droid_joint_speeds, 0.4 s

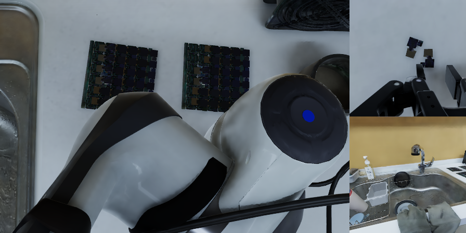R joints -17 25 -17 -108 10 132 -17, 526 -339 32, -1 2 -100, 39 92 1, 29. Camera 453 -208 699, 23 -13 -97, -3 -99 12

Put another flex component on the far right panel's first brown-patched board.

[-0.03, -0.01, 0.03, 0.00, -0.02, 0.00, 0.01, 0.67]
